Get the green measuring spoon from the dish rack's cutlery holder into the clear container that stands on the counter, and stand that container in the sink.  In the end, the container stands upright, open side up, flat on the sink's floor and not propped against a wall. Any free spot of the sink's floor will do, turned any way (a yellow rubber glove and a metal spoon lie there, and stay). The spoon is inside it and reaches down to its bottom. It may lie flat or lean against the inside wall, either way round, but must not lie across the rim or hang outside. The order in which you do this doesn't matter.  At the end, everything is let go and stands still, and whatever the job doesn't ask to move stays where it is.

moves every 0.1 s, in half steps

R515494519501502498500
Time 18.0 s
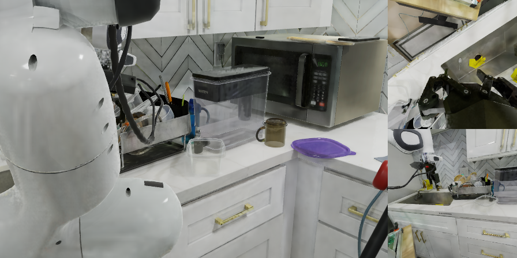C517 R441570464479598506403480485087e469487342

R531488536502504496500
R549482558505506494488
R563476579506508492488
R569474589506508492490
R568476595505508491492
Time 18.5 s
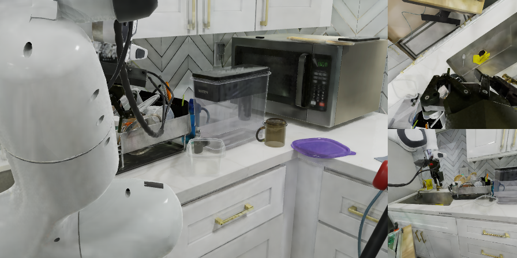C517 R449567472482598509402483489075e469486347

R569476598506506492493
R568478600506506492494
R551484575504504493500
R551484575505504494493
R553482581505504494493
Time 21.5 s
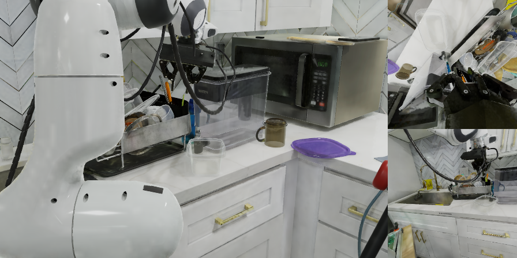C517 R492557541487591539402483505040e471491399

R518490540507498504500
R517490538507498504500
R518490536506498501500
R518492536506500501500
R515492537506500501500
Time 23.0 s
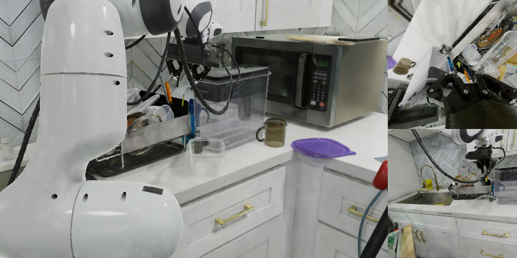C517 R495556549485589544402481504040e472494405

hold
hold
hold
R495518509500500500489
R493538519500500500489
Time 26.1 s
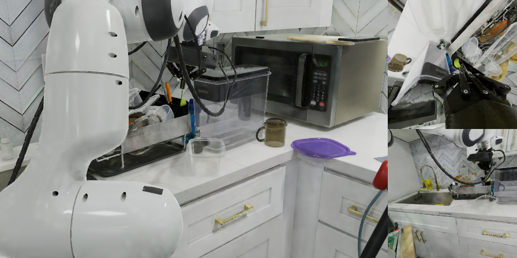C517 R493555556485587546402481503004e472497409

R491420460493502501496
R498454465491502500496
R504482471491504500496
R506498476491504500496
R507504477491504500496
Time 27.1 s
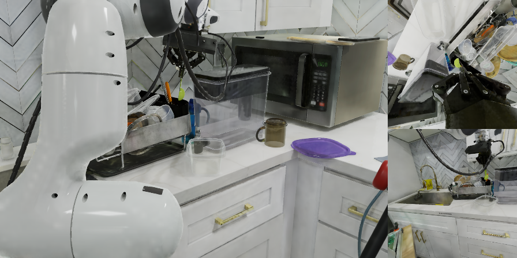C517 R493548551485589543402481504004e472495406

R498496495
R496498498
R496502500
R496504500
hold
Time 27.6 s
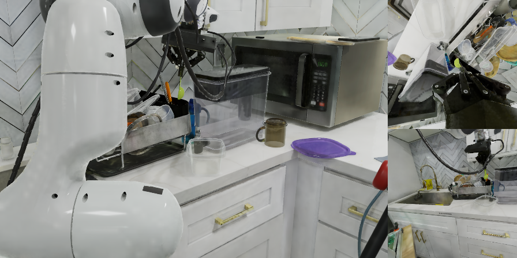C517 R492547551485589543402481504004e472494406

hold
hold
hold
hold
hold
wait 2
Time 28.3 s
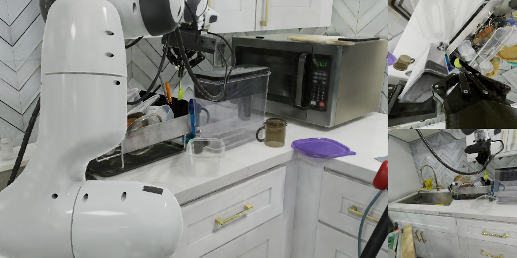C517 R492547551485589543402481504004e472494406

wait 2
R511500483508500497496
R521504463514500494496
R531514439521500490496
R535522417525498486496
R530526410524498488496
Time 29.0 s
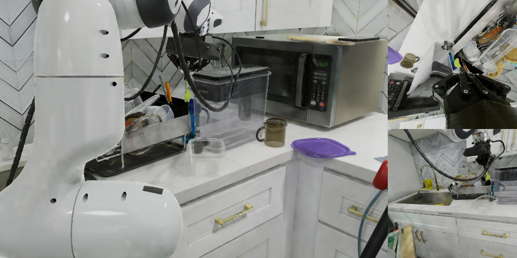C517 R497549547489586550401485505004e471491399

R526538405524496488496
R523546406524496488496
R521550414523496489496
R521558419523498489496
R523562424523498489496
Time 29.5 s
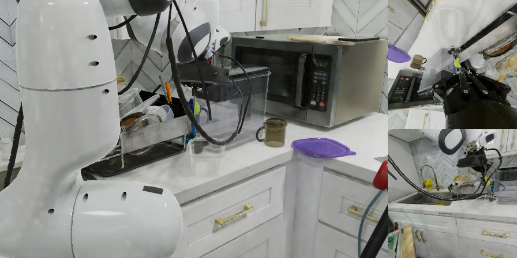C517 R503559532496578563400492503004e470485383

R521560432522498489496
R519558440519498489496
R516550450516498490496
R515540461513498491496
R514532469513498493496
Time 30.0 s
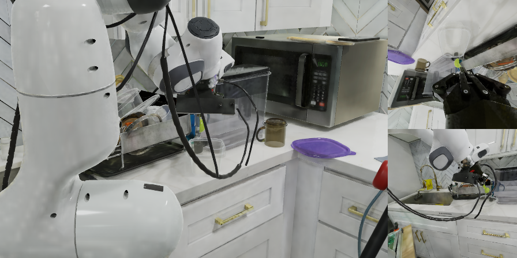C517 R507571522499572570400496502004e470484378

R512522477510498494496
R510510485508498493496
R510506489507498495496
R508504493507498495496
R508504493507498495496
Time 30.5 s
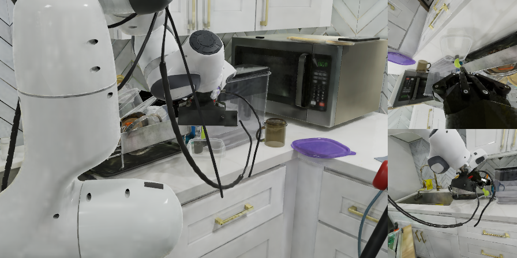C517 R508575519499569572400497501004e471485378

R510506494505500494496
R510508494505500494496
R510508494505500494496
R508504497505500494496
R509500500503500495496
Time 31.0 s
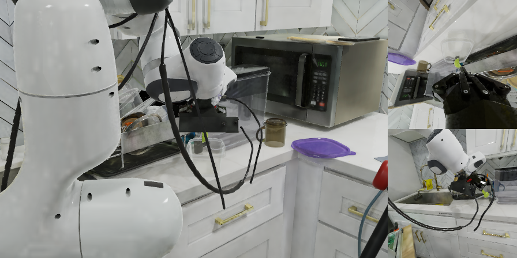C517 R508577517499568573400498501004e471485378

R508496502503500495496
R507494504
R507494504
R507494504
R506494505
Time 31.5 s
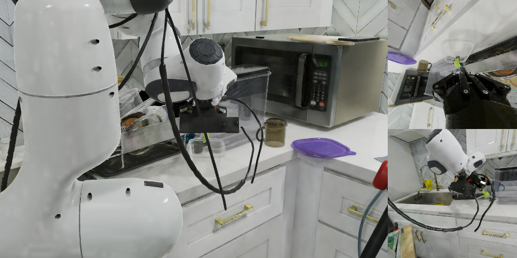C517 R508577517500568574400499501004e471485378

R504496505
R504496506
R504496506
R502496505
R502496505
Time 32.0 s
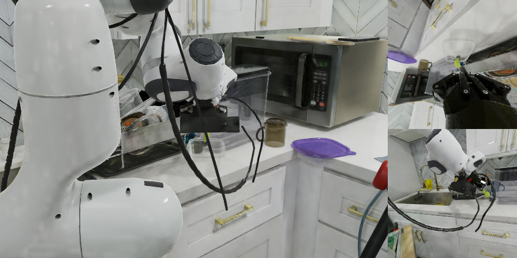C517 R509577517501567574400500501004e471485379

R501500503
R501502503
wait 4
R500520504
R501536507500502500496
R502554510
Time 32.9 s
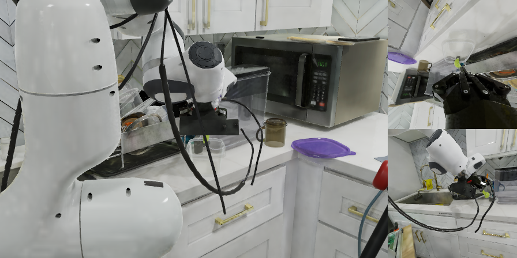C517 R509579518501567575400499502004e471485381

R503562513498504499496
R504556513
R504548513
R505538512
R504530509
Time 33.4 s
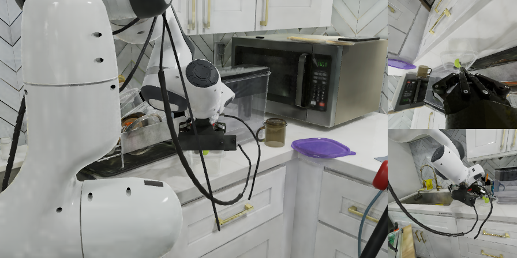C517 R509590519502568574400500504004e469487388

R503522508
R503514508
R501512507
R500512504
R500514504
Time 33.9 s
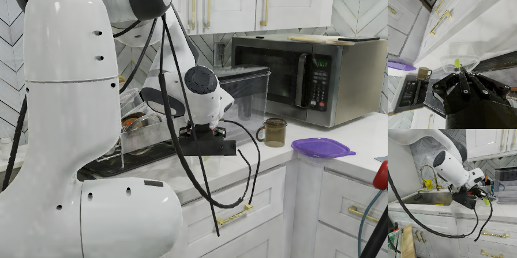C517 R509593519504568573400501504004e469488392

R500514504
R500510504504498502522
R500504504504498502522
R498500504504498502521
R498498504503498504512
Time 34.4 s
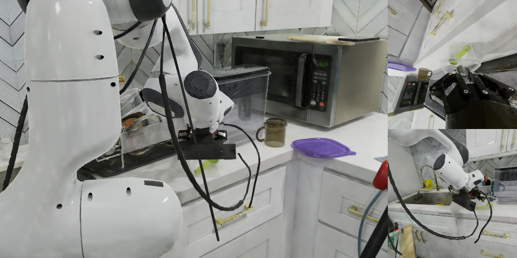C517 R509595519504568574400501505024e469488393

R498498504
R498498504
hold
hold
hold
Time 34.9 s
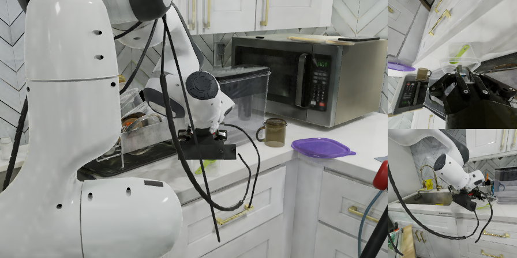C517 R509595520503567574400500504026e469488393

hold
hold
hold
hold
hold
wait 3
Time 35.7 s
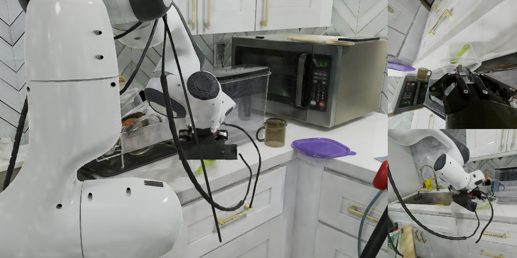C517 R509595520503567574400500504026e469488393

hold
hold
R500496500491500500500
R504490502485500499500
R508488502479500501500
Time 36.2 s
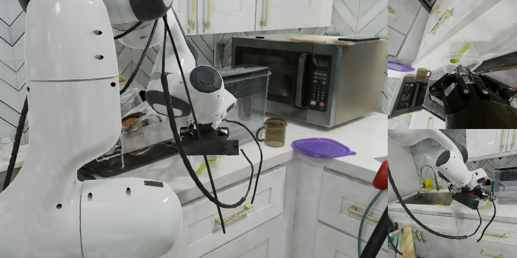C517 R510593521501570571400500502026e469488393

R508490497478504500500
R510490494475504501500
R510490489478504500500
R516488490472504502506
R521484490464504504506
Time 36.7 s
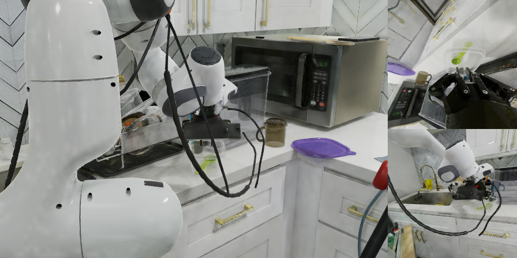C517 R512592522503580560400502502027e470488393

R526480493459504506507
R530474502457504505500
R535474511458504503500
R538482522456502502500
R539494529455502500500
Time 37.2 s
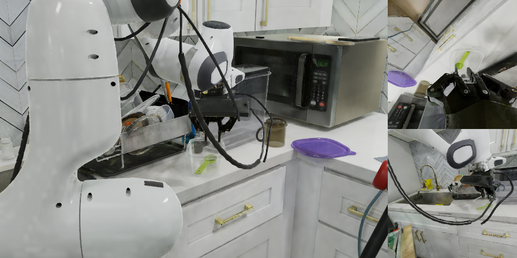C517 R516589519499595533400498503034e471489395

R541502534458502499500
R534506535466502496500
R529506535471500496500
R526504533474500498500
R523500530476498499500
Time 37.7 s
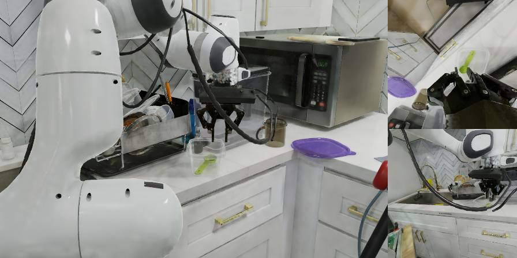C517 R521590521499599512400499504034e472495407

R521496529480498499500
R519494528481498497500
R515494528483498498500
R509494527487498498500
R505494525492498498500
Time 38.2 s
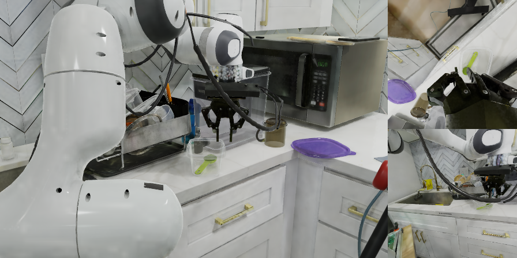C517 R525591522499600501400499504034e473501415

R500494522
R497492519
R496490516
R496490516
R497492514
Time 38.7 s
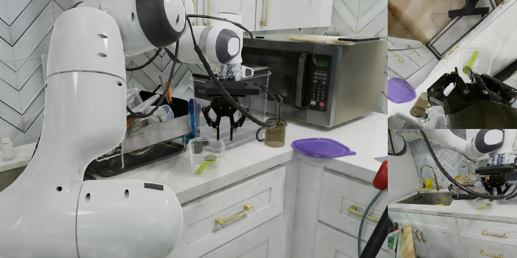C517 R525590524500600499400500504034e473503417

R497496510
R497500505
hold
hold
hold
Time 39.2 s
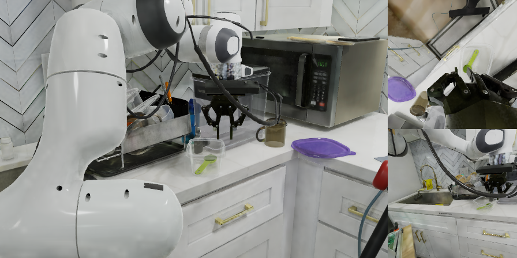C517 R525590525500600499400500503034e473503419

hold
R496500500
R496500500
R496500500
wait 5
R502516496
R502530496
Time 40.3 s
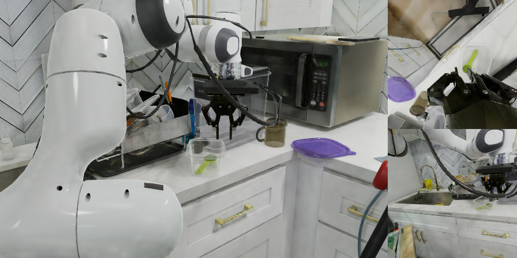C517 R524590525500600499400500504034e472504419

R502544496
R503554499
R505556503505500498493
R504554505505500498493
R504538506505498498467
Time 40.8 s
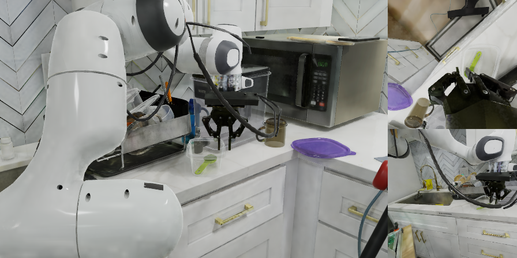C517 R525599523499600497400499505026e472505420

R501524507505498498472
R500512509505498498475
R500506509505496498485
R501506507505496498487
R501506507505496498487
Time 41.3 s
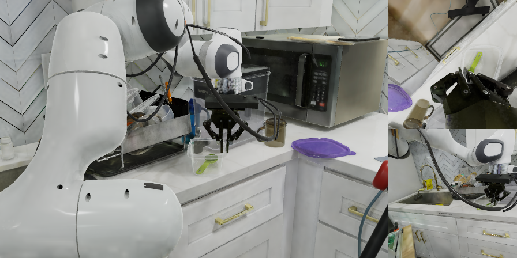C517 R525600524500600498400500505013e472505421

R499506506504498500487
R497506501
R496506498
R497506496
R497504496
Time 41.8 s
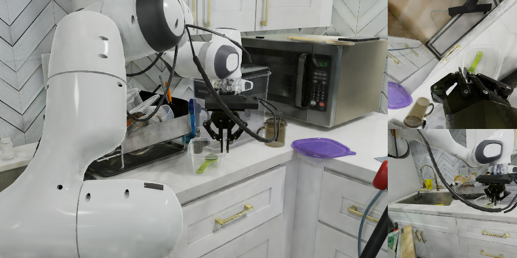C517 R525600525500600500400500505013e472505420

R498490495
R502474492
R504452488
R507430486500500504490
R509422482
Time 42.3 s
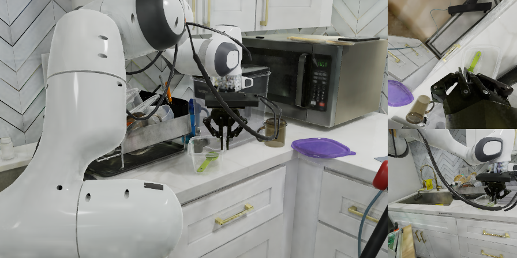C517 R525598525500600501400500505012e472504419

R511422479
R510440480495498504490
R508458484495498502490
R508474488493498501490
R507480490493500501490
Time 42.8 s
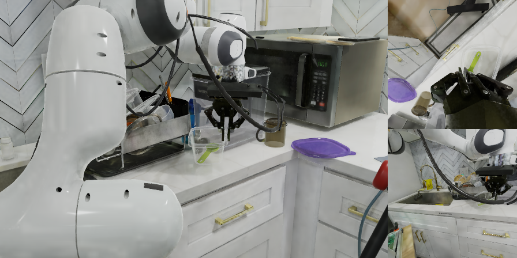C517 R526591524498600503400498504012e473501416

R506482492493500501490
R508482493494500499490
R507484495494500499490
R506488496
R504496500
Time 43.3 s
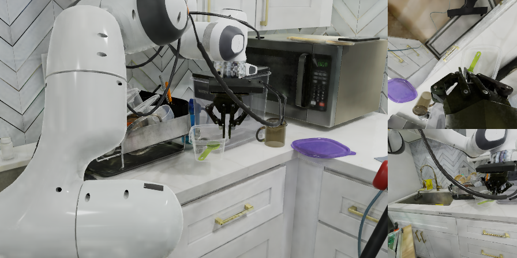C517 R526588522498600501400498504012e474501416

R504502502
R503506504
R501508503
R499504502
hold
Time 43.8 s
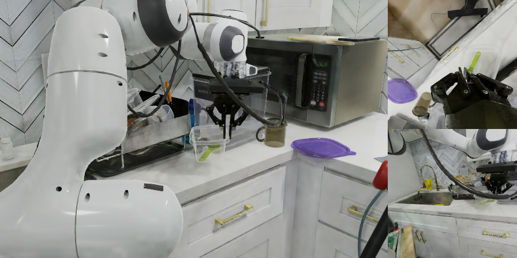C517 R526589522498600499400498504012e474502417

hold
hold
hold
hold
hold
R482498482
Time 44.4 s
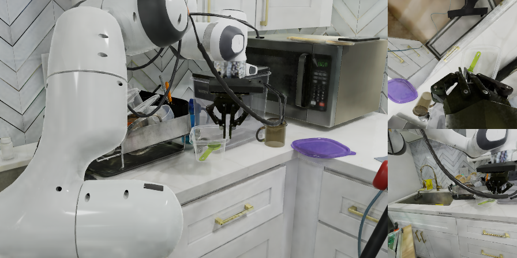C517 R527588523498600500400498505012e473502416

R465498467500496500490
R442498446
R423496431502494501490
R412496422504494502490
R429496437505494503490
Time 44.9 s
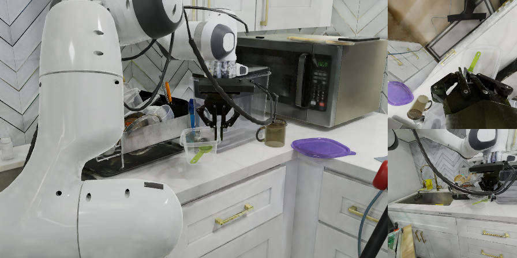C517 R518588516499600497400499502012e471497410

R429500432507494504490
R431502429508494502490
R423506423506494501490
R431506433506496501490
R424506432505494503490
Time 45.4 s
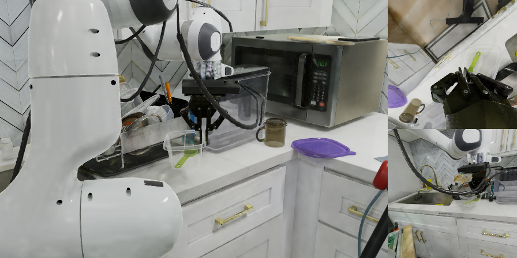C517 R509587506499600497400499499012e470490398

R424506430507494504490
R418506423507492504490
R430506435507494504490
R426506433507492504490
R423508431507490504490
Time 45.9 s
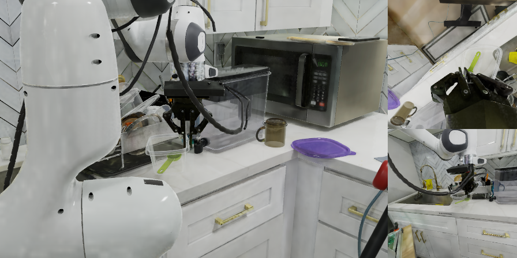C517 R497586496499600497400499496012e471486385

R416510428505486503490
R428510439505488503490
R423510439507486504490
R422510438507484504490
R413512433507482504490
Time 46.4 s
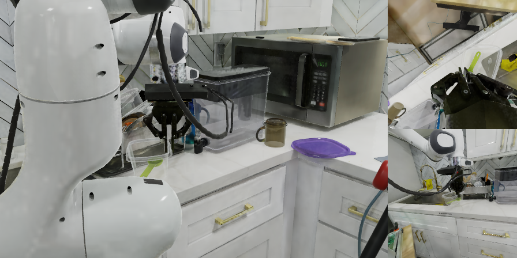C517 R485586486500600497401499488012e472484374

R425512444507484504490
R424512441507484504490
R421512440507482504490
R413512433504480505490
R427512445504482505490
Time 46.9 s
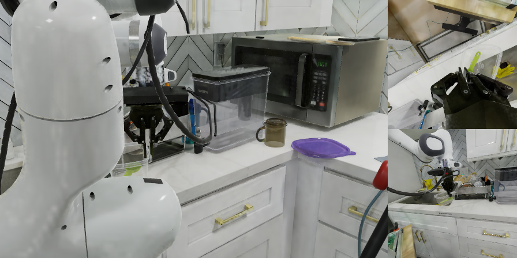C517 R474585478500600497402499479012e473484365

R423512443504482505490
R423514440504482505490
R412514435504480505490
R425514444504484505490
R422514447504482505490
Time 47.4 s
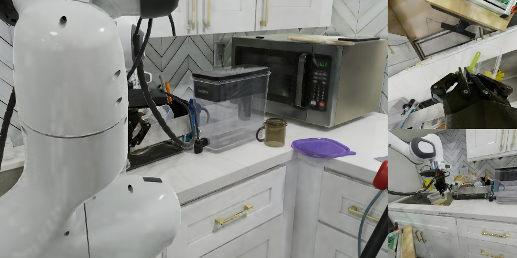C517 R460585469500600498405499467012e474484356

R417514451504482505490
R406514450503480504490
R420514459502484505490
R413516463502484505490
R409516467501484507490
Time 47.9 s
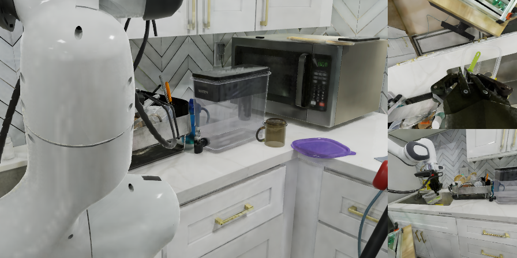C517 R448585464502600498409501459012e475485353

R396518470501482507490
R412516475500486509490
R410518483500486509490
R404520494500486509490
R394522500500486509490
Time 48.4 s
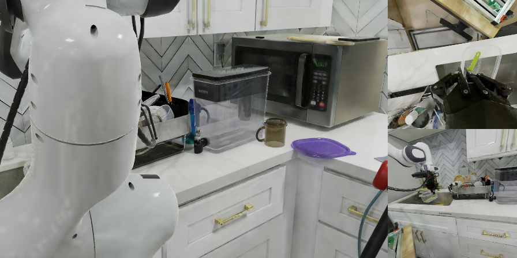C517 R434585461501600499413501450012e474485354

R409520503499488506490
R406522513499490506490
R402522520499490506490
R392522526496488507490
R410522522496490507490
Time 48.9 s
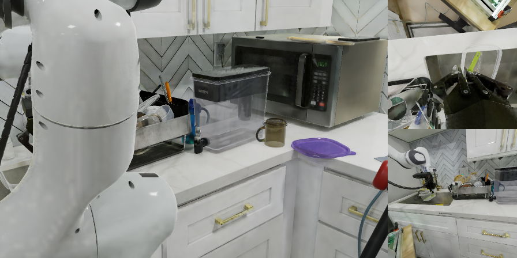C517 R419587463501600500418501443012e470484360

R409532524497492505490
R409544524497492505490
R402552524497490505490
R417546518497492505490
R427560516497494505490
